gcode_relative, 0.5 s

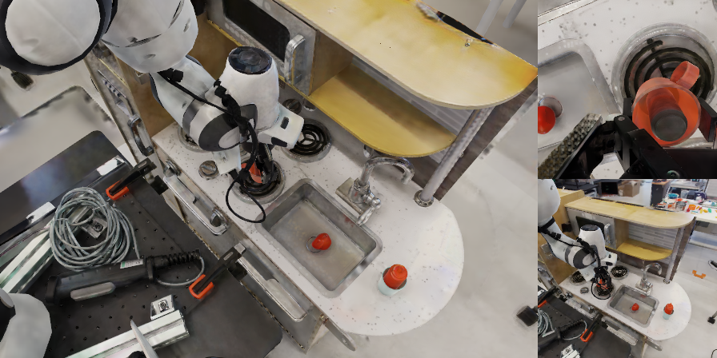R 552 35 79, 2 2 -100, 30 95 2, 58. Camera 242 -355 897, 33 38 -87, 76 -65 0

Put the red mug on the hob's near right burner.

G91 G1 X2.5 Y8.3 Z-19.9 A-0.2 B-0.1 C0.0 S18.7
